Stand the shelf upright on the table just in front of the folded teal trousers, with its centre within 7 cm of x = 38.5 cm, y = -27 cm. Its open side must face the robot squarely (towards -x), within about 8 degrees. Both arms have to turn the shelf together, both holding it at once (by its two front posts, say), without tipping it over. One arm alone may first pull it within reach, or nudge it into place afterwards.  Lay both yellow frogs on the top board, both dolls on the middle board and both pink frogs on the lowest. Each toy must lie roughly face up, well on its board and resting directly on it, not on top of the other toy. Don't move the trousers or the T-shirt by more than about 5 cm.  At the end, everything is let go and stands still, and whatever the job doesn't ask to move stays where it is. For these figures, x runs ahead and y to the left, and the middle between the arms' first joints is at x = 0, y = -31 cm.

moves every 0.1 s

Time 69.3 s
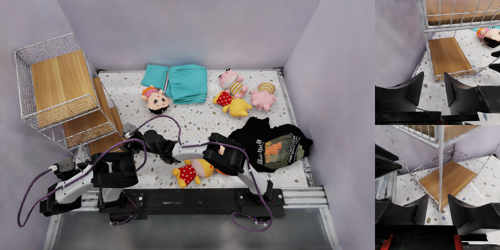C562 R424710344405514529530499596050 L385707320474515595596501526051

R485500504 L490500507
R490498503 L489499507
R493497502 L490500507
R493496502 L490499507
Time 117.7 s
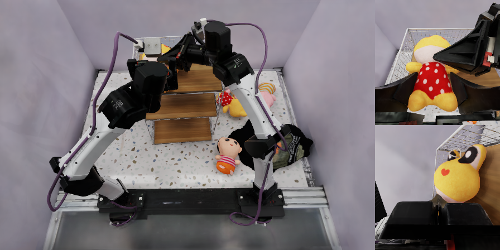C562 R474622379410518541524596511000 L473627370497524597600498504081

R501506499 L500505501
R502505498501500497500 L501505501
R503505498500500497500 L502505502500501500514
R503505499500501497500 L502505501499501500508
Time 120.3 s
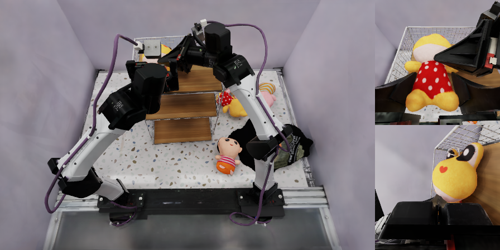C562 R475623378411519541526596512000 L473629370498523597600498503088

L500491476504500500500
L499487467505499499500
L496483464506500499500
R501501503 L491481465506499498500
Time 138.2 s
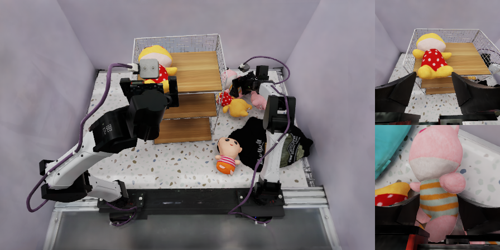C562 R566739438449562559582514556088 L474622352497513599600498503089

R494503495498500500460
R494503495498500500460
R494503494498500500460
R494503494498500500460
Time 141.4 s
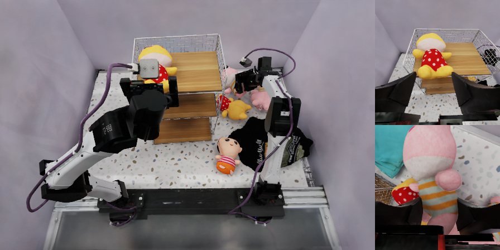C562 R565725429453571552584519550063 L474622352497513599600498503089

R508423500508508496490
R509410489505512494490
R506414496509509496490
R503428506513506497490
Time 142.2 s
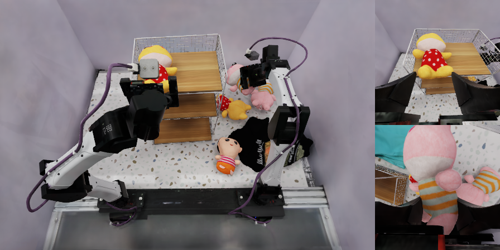C562 R568701414470582549592513536063 L474622352497513599600498503089

R499422478510510495490
R499427473510511494490
R499431462507512493490
R496436461507511493490
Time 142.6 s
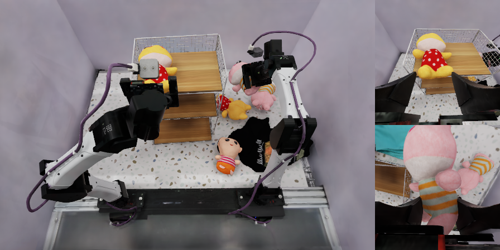C562 R568688403479584550595507529063 L474622352497513599600498503089

R496443464508510494490
R498451469508509495490
R500462483509508496490
R500467483508507496490
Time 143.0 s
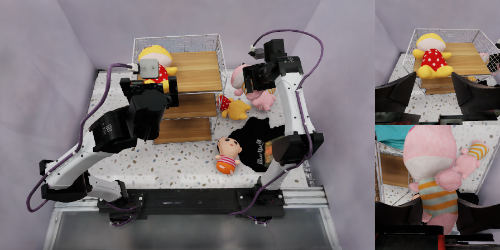C562 R566676387488586550597500524063 L474622352497513599600498503089

R499468481509507496490
R497466475509507496490
R497469482510506498490
R498470479510506498490
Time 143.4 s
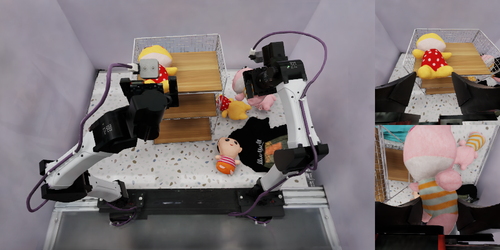C562 R565669377494586550598495521063 L474622352497513599600498503089

R499474478509506497490
R498477473507506496490
R498478482508505497490
R499478480509506498490
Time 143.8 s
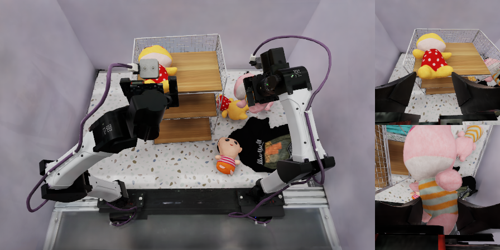C562 R564665366498587550598490520063 L474622352497513599600498503089

R500480478509506497490
R499481472509505497490
R499482481510505498490
R501484480511505498490
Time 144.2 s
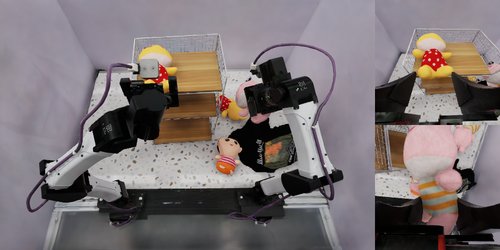C562 R564663355502586550597486519063 L474622352497513599600498503089

R501486479511505498490
R500488473511503498490
R500487483511504499490
R501489482512503500490
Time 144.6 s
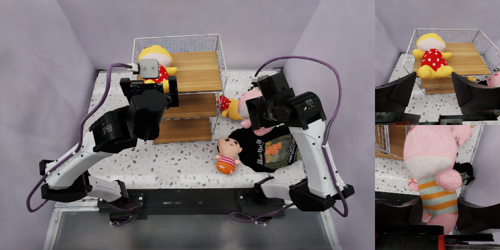C562 R565661342505585553596482521063 L474622352497513599600498503089

R500493481512502500490
R498498475512500500490
R498495484512502501490
R494500488515500504490
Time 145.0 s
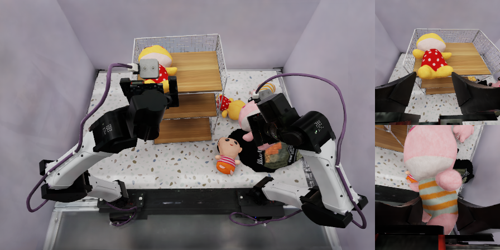C562 R566662330503582558594478526063 L474622352497513599600498503089

R489507490515499506490
R486509494514498506490
R474508502514498511490
R466508509514500515490
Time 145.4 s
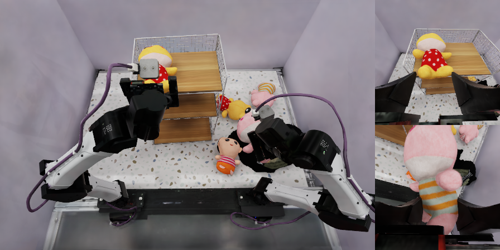C562 R564669322496579562591477535063 L474622352497513599600498503089

R458512510513499516490
R450510510512499519490
R446507511511500521490
R442507511510501523490
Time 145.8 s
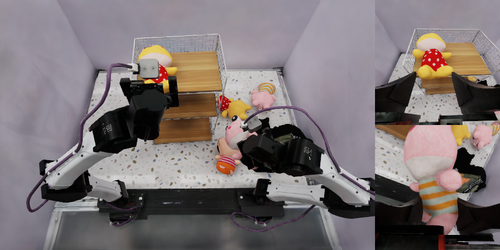C562 R555677319486577563588481543063 L474622352497513599600498503089

R451501512509503521490
R449500509508504522490
R447500507507504522490
R441505503506502522490
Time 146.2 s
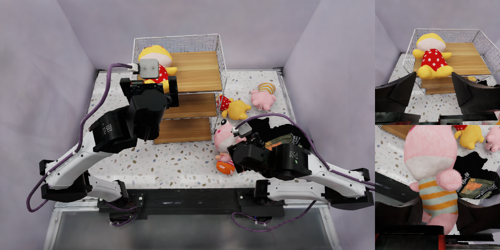C562 R546683318477574563588489546063 L474622352497513599600498503089

R449501505505503520490
R447501504504504520490
R444501502503505521490
R439506499502504521490
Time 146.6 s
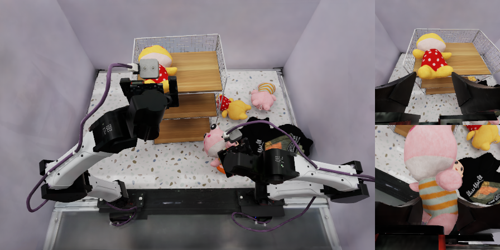C562 R538687316471573562588495547063 L474622352497513599600498503089

R447502500502504519490
R447503500502506520490
R445503499501506522490
R441507496500506522490
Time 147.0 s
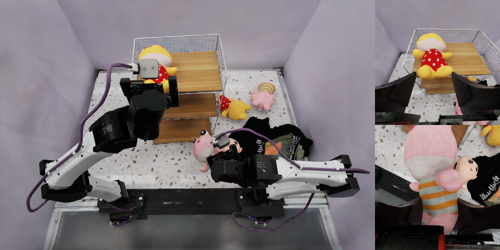C562 R526695312467573560588501547063 L474622352497513599600498503089

R449502498501506521490
R447502498500507521490
R445504498500508522490
R441509497499509523490
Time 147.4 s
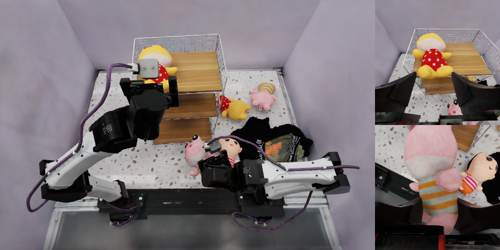C562 R517702309464573558589509545063 L474622352497513599600498503089

R449505499500508521490
R448505500499509522490
R446504503499511523490
R441511502498512523490
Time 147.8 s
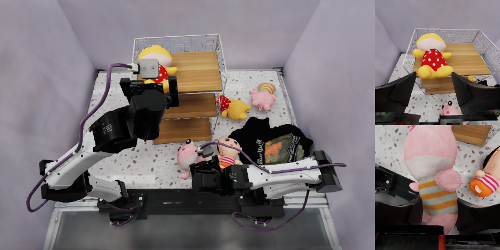C562 R508709307462572558591516539063 L474622352497513599600498503089

R450507503499510520490
R450507507499512521490
R448506511499514523490
R444512515498516523490
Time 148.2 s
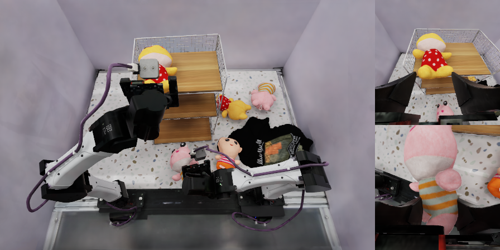C562 R499717307462572558592524531063 L474622352497513599600498503089

R453509515499514520490
R456506523500515521490
R456504530501517521490
R454508537501519521490
